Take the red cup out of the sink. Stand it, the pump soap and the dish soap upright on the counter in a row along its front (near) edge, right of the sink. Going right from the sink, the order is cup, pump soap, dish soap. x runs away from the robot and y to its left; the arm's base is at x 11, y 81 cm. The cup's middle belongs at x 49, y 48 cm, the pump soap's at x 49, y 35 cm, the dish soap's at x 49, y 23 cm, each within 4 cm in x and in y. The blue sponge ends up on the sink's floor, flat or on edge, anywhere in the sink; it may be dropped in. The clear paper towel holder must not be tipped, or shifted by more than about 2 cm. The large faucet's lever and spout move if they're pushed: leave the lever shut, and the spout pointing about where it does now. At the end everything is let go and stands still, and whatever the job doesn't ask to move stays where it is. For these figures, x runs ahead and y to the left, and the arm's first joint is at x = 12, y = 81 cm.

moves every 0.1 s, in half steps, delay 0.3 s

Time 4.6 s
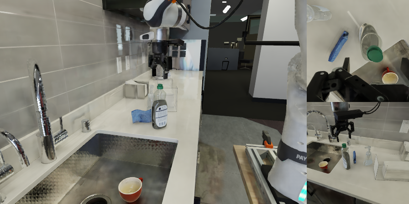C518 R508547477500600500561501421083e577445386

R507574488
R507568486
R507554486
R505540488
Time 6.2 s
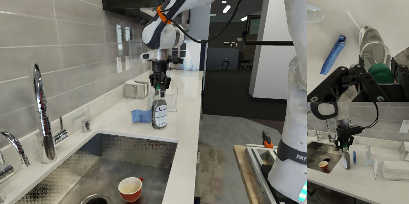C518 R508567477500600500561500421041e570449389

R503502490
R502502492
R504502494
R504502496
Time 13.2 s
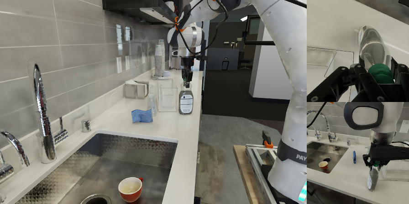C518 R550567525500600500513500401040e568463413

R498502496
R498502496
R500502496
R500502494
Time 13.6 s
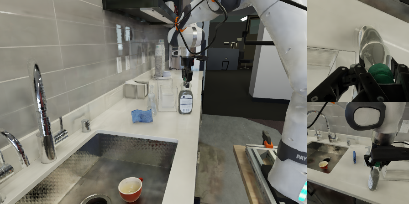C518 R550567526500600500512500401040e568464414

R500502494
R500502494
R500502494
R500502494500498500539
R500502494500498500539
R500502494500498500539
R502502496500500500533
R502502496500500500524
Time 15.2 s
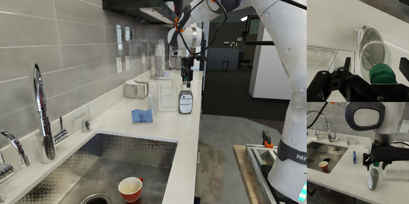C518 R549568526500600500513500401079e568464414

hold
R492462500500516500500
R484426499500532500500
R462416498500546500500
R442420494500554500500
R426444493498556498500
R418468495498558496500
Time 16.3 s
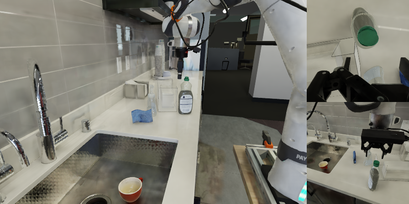C518 R537554523497600501481500402079e567461410

R413498511498560492500
R413498513498560492500
R411498513498560492500
R413498513498560492500
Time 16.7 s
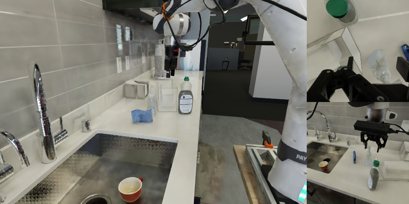C518 R523552521497600501455499411072e563464409

R439502516498544492500
R445504517498540492494
R451506515498540492494
R451504513500538492500
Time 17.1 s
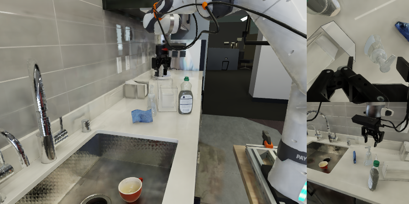C518 R510550520497600500433498426072e558468410

R463506514500530492500
R471516512500526492500
R479526511498524494500
R485530511498524494500
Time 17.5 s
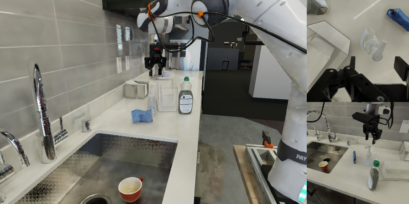C518 R503550520497600500421498438065e555473412

R487530511498522494500
R489528511500520494500
R487526511500518494500
R487526511500518494500
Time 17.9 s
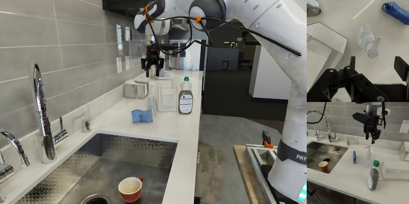C518 R499552520497600500416498446065e554475413

R487524511502518494500
R489520511502514494500
R491514511502510494500
R493512514502508494500
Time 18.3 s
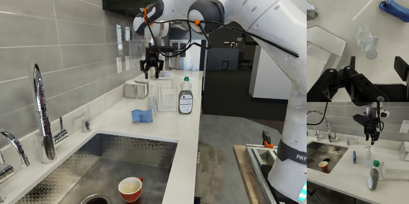C518 R498554520497600499413497451065e553477414

R495510516502508494500
R497510514502508494500
R497510514502508494500
R497510510500506496500
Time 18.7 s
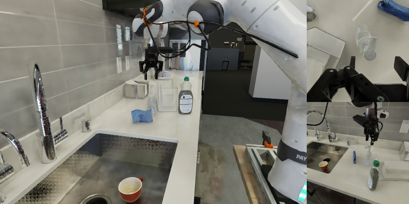C518 R497555520498600499412498453065e552478414

R498506508
R498500504
R500496502
R502494502
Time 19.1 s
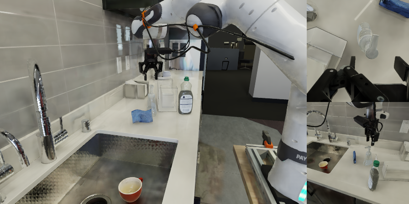C518 R497557521500600500410500456065e552480414

R504494500
hold
hold
R498502496
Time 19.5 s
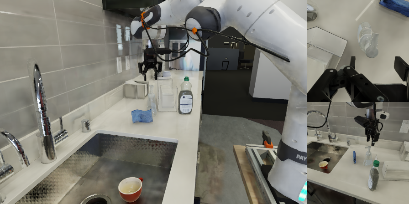C518 R497557522500600500410501456065e551481415

R498502494
R498502496
R498502496
R498530494500504500500
R500560492500510500500
R500558494500510500500
R500564498504512500500
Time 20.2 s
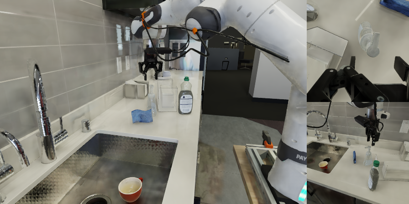C518 R497557522500600500410500457065e551481416

R500562500506512500500
R498554500506512500500
R498546500504512502500
R498532502504510502500
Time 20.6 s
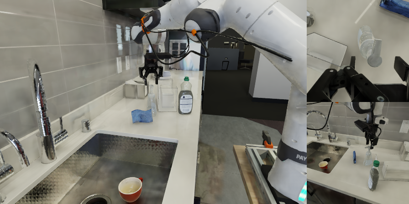C518 R498564521501600498408500460065e551483416

R498524504506508502500
R498514504506504502460
R498508504506504502460
R498506504506504502460
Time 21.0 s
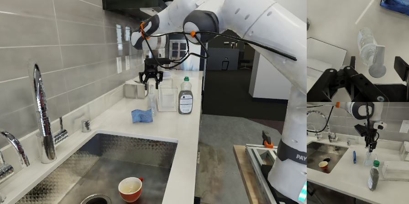C518 R498571520501600498407500464065e549484415

R498504504506504502460
R498504502504502500460
R498504502504502500465
R498502500504502500474
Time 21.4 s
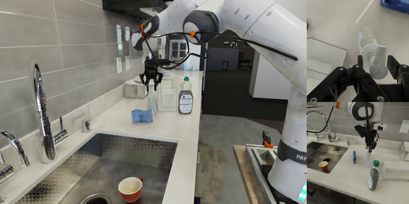C518 R498571520501600498407500464040e549484415

R500502500504502500481
R502502498502502500481
R504502496500500500481
R504502496
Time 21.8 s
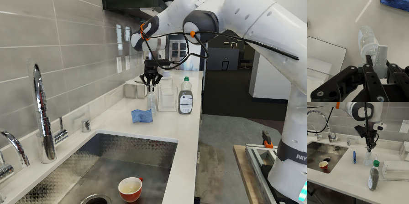C518 R497572521500600500406500465019e549484415

R504502496
R502502498
R502502498
R502486498
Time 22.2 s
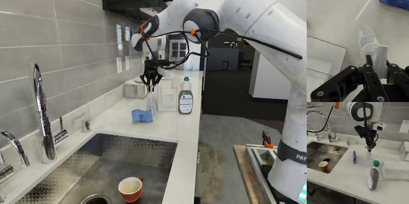C518 R497572521500600500406500466019e549483414

R502470498
R502442498
R502412498
R502416498
R502430498
R504454502
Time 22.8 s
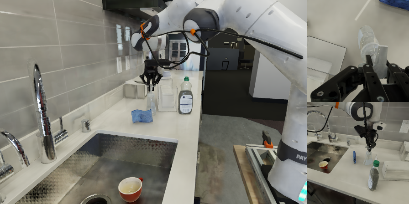C518 R497570521500600501406500465019e549482414

R506472504
R506480504
R506480504
R504480506
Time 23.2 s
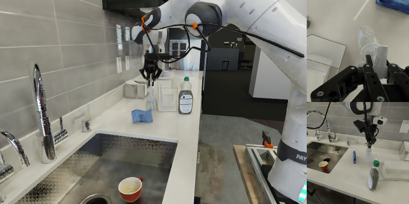C518 R497563520498600501406499465019e551479413

R502482508
R502488508
R502496506
R500502504
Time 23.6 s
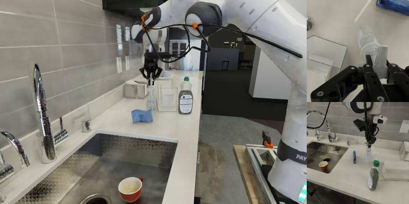C518 R497562520500600500406500465019e551479413

R500506502
R498508502
R498506502
R498506502
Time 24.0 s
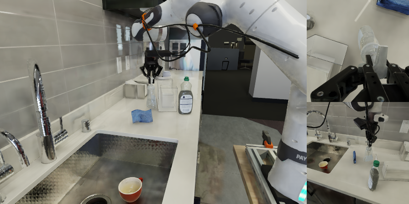C518 R498560520500600500406500465019e551479414

R498502502
hold
hold
hold
